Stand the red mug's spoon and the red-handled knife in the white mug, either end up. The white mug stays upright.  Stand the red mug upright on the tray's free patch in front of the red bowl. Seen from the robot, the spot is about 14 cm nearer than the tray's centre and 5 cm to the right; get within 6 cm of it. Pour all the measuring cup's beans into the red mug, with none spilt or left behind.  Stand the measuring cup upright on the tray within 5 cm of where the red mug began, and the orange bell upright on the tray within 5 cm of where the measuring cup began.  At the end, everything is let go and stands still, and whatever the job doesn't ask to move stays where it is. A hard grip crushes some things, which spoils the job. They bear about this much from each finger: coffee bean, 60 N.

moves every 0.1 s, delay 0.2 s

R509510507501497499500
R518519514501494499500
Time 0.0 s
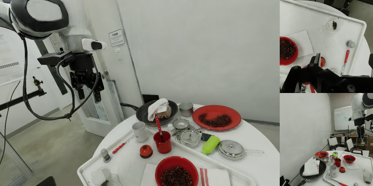C522 R443544360485599493417491555083e368454285

R520522516501493499500
R525527520501491499492
R530528523501490498492
R534528526501489498495
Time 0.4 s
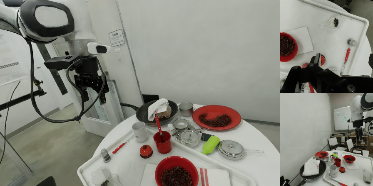C522 R446549363486599494415491552082e371454287

R529520521501491498500
R530521521500491498496
R533522522501490497495
R536525525501489497500
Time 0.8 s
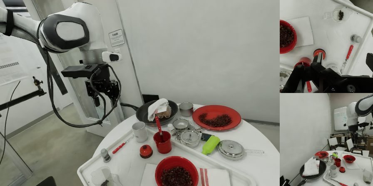C522 R452558369487599494411491545075e378455294

R530520520500491497500
R532522521500491497500
R534523522500490497500
R537525525501488497500
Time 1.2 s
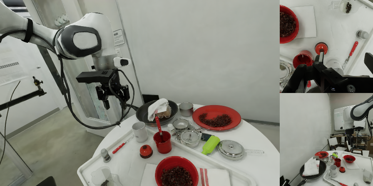C522 R459564374489599495408491538071e384457300

R531520520500491497500
R532522521500491497492
R534524522501490497492
R537526525501489497494
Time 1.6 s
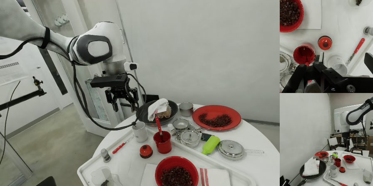C522 R466572380491600496405493529070e392461307

R531521520500491497500
R533523521500491497495
R535524523501490497500
R538527525501488497500
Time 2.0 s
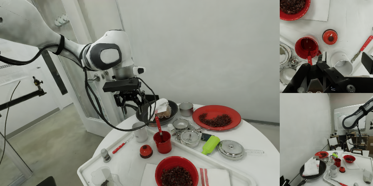C522 R473580386493600496402494521062e398465313

R533522520501491497500
R534524521501491497500
R535525523501490497500
R537525525501489497500
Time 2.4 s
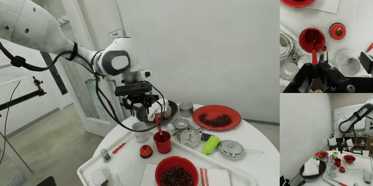C522 R480587391495600497401496512058e404471319

R532521522501491498500
R530520521501492498492
R527517520501492498492
R525515518501493497494
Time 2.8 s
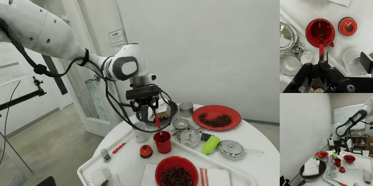C522 R487595396497600498400497504057e410478324

R523512517501494498500
R520510514501494498500
R518508512501495498500
R516506511501495498500
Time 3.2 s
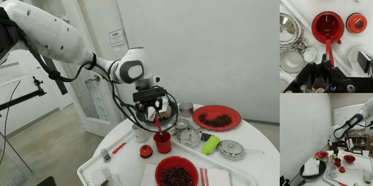C522 R492599400498600498400498499050e414483328

R515505510501496498500
R515505510501496498500
R515505510501496498500
R513504508501497499500
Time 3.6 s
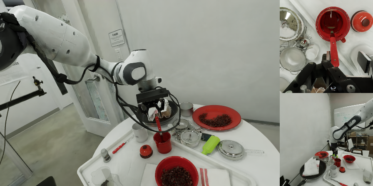C522 R494602402498600499400498496050e415486329

R511502507501497499500
R509500505
R508499504
R507498504
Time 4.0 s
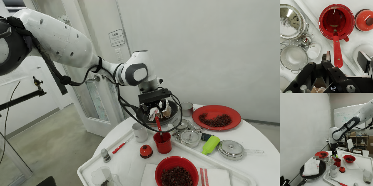C522 R496603403499600499400499494050e417488330

R507498504
R506499503
R504500502
R502501501
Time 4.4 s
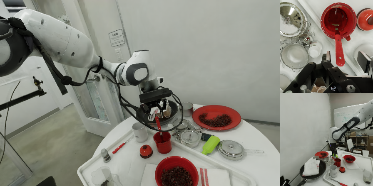C522 R497603404499600500400499493050e417488330

hold
hold
hold
hold
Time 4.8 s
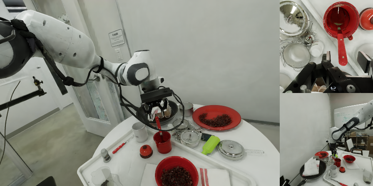C522 R498603404500600500400500492050e418489330

hold
R499499499
R499499499
R499499499
R499499499
R499499499
R499499499
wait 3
R499507500
R499516500
R499525501
R499531502
R500535504
R502535506
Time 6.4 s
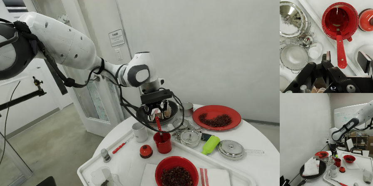C522 R497606404499600499400499492050e419491330

R502526506
R503516506
R504507506501500498460
R505503506501500498460
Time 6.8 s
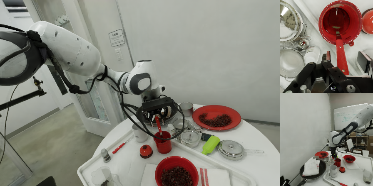C522 R496615403498600499400498492050e420494332

R504502506501500498460
R503503505501500498462
R502504503501501499471
R501504501500501499481
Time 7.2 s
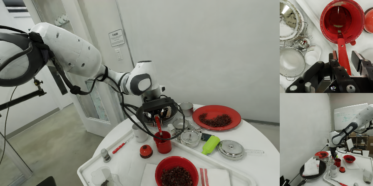C522 R497615404499600499400499492024e421495332

R501503500500501499483
R501503500500501499483
R501503500500501499483
R501503500
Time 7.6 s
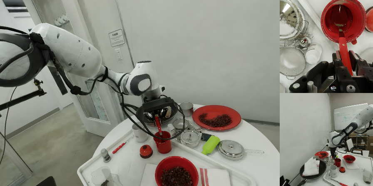C522 R497615405500600500400499492017e421495333

R500503500
R500503499
R500503499
R500485501
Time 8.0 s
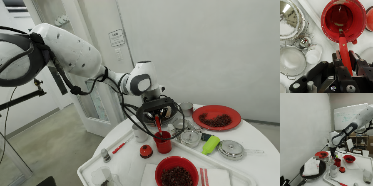C522 R497615405500600500400500492017e420495333

R500468504
R500445506
R497426506
R494412504
R492430499
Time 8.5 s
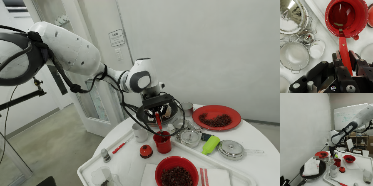C522 R499610408502600501400502492017e420494332

R491431498498500503490
R490455495498500503490
R491471494498500503490
R491484493498500503490
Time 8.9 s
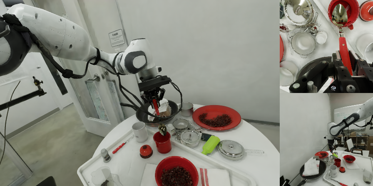C522 R500590411502600501400502492017e416488330

R490490493498500503490
R491491493498500503490
R491491494
R492490495
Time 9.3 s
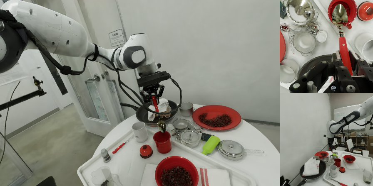C522 R499586410502600501400502492017e416486330

R494491497
R496493498
R498497499
hold
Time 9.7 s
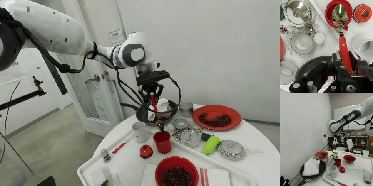C522 R498584409500600499400500492017e415486329

R499503499
R499503499
R499503499
R499503500
R500502500
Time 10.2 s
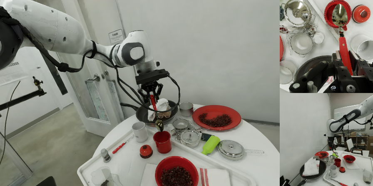C522 R497583409500600499400500492017e415485329

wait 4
R501500502
hold
hold
hold
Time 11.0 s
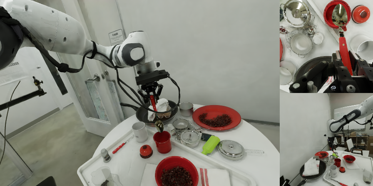C522 R497584409500600499400500492017e415485329

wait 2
R488496509504501500490
R477491518507502500490
R474490517507502500490
R467486518508502500490
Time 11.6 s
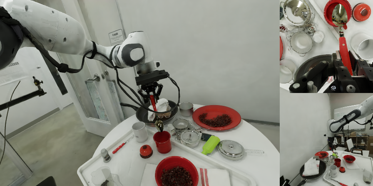C522 R497584410500600500400500492017e415485329

R464484519509502500490
R460484521510503500490
R468487513506502500490
R467488513506502500490
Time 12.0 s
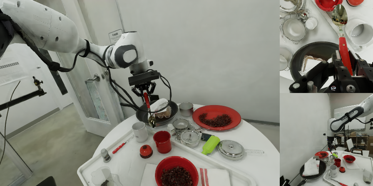C522 R488581419500599512400500495017e411481327

R466488515508503500490
R462487519510503500490
R469490512507502500490
R471504509506502500490
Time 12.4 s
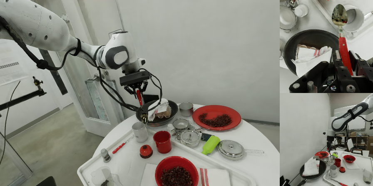C522 R479578425500598520400500497017e407476325

R474518508506502500490
R480520505504502500490
R487530501
R494536499
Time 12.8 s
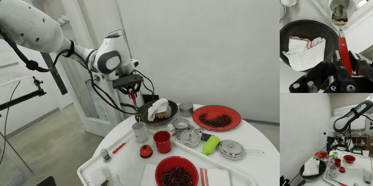C522 R470579430500596528400500499017e404474324

R498532499
R500537500
R501537502
R502535503
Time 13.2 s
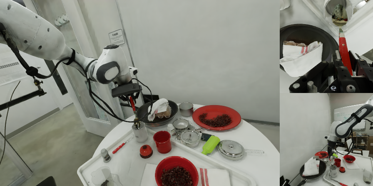C522 R468588428500596529400500501017e405475325

R502526503
R502522504
R502518504
R501517504501497499490
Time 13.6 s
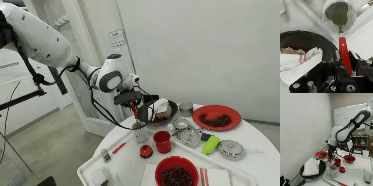C522 R468598428500596528400500502017e407478328

R501516504501497499490
R501515503501497500490
R501514503500497500490
R502513503500497500490
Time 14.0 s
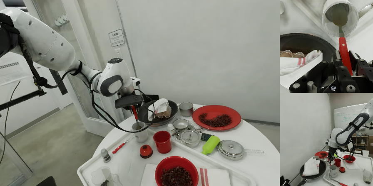C522 R467602428501596529400500502017e408480329

R503513503500497499490
R503511503500497499490
R503509504500497499490
R503506504500497499490
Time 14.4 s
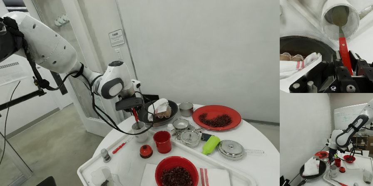C522 R467605427500596529400500502017e409481330

R503504504501497499490
R503503504501497499490
R502503504500497499490
R502503503
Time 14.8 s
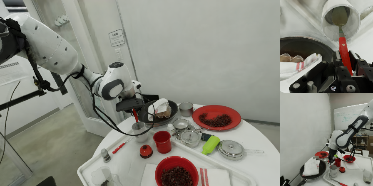C522 R467606428500596529400500502017e410482330

R502502503
R502501504
R502500504
R502500503
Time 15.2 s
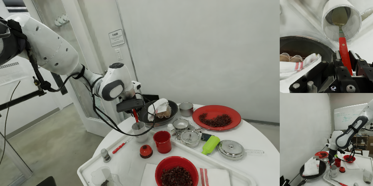C522 R467607428500596529400500500017e410482331

hold
hold
hold
hold
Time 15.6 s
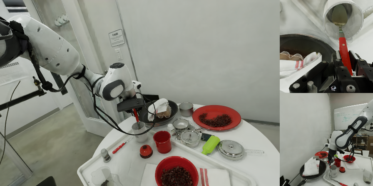C522 R468607429501596529400501500017e410483331

hold
hold
hold
hold
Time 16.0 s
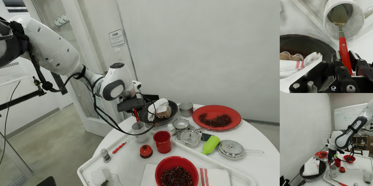C522 R468607429501596529400501500017e410483331

hold
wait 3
R499499499500500501529
R499499499500500500529
R500499499500500500528
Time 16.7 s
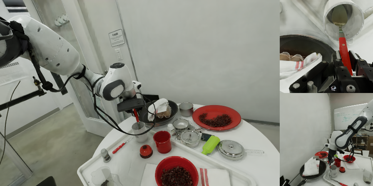C522 R468607429500596529400500500017e410483331

R500499499500500500520
R500499499500500500511
hold
hold
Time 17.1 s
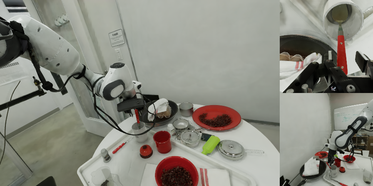C522 R468607429500596529400500500045e410483331

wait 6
R498486487
R496473475500502500500
R484478467500508500500
R471489462499514501500
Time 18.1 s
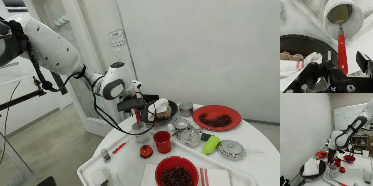C522 R468606428500596529400500500045e409482330

R467499466499515501500
R463512471499519500500
R462520475500521499500
R466520479500520499500
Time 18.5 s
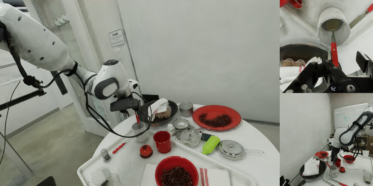C522 R463602420502596528401499510045e405475326

R465522479500521499500
R465521479500522499500
R470518481500520498500
R467519481500520498500
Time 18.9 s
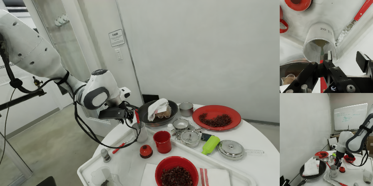C522 R454609414506596526404499529045e399473327

R466520481500522499500
R469517482501520499500
R471523484501519499500
R474529486501519499500
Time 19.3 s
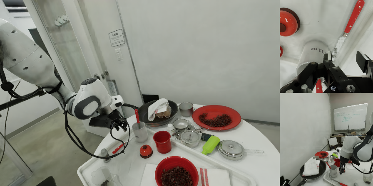C522 R444616409511597522412499547045e393473331

R477534487501518498500
R484529492501514498500
R491530496501509498500
R498528500501507498500
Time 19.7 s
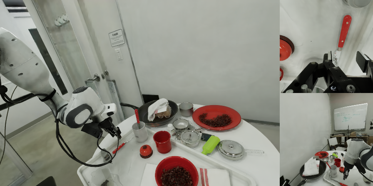C522 R436623405514597520421499562045e388474335

R502527502501505498500
R502526505501505498500
R501523508501504498500
R501521509502503499500
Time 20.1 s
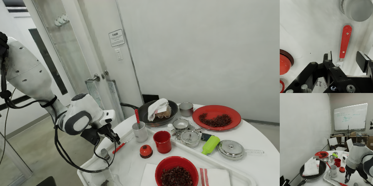C522 R434629402516597518425500566045e388478339

R500519510502503499500
R500517509502503499500
R500517509502503499500
R500517508502503499500
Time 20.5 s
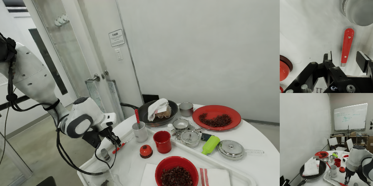C522 R434634403517597517426501568045e388481343

R500514508502502499500
R500511508
R500509508
R500507507502502499500
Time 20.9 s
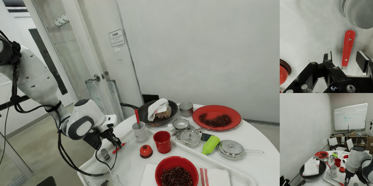C522 R434637403517597517427501569045e389483344

R500506507502502499500
R499506505
R500505504
R500503502
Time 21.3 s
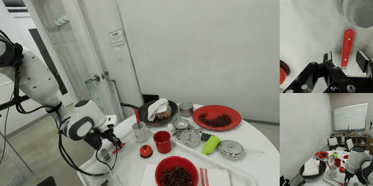C522 R435638404518597518428501569045e389485345

hold
hold
hold
hold
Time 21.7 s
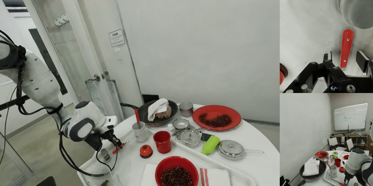C522 R434639405518597518428500570045e389486346

R500498499
R500498499
R500498499
R500498499
R500498499
R500498499
R500498499
R500498499
R500499499
R499499499
R499499498
R499499498
R499499498
R499500498
R500502499500500500488
R501505500500500500488
R501505501500500500491
R501508501
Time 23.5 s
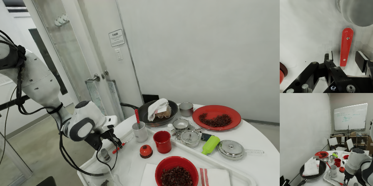C522 R435639405518597518428500570038e389486346

R502510501
R502512501
R502513502
R501514503
R501515504
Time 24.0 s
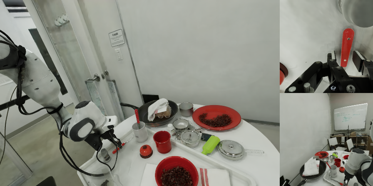C522 R435639405518597518429500570033e389486346

R501515505
R502515506
R503516507
R503516508
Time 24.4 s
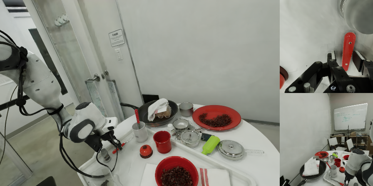C522 R434640404518597517429501570033e389487347

R503516508
R503516508
R500500500500500500500
hold
